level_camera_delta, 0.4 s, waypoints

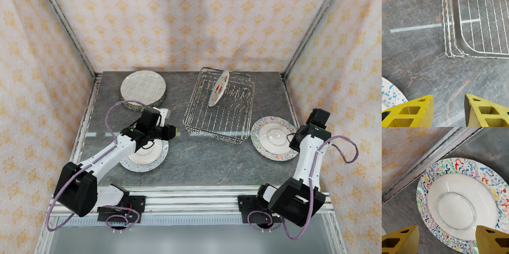R 481 807 390, 33 88 34, -47 47 -75, 48. L -77 834 446, 52 71 47, 85 -41 -32, 26. Camera 971, 1 87 49, 100 -2 0

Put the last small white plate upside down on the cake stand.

R499498494499499498501 L613452590548517521501
